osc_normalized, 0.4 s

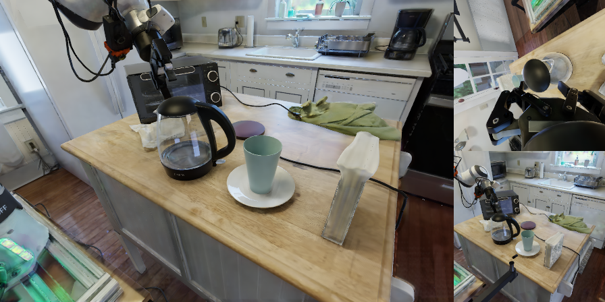R 426 -125 219, -29 -65 -70, 29 64 -71, 88. Camera 17 -559 398, 70 46 -55, 52 -85 -4

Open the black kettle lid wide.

[-0.054, -0.101, -0.064, 0.000, 0.000, 0.000, -1.00]
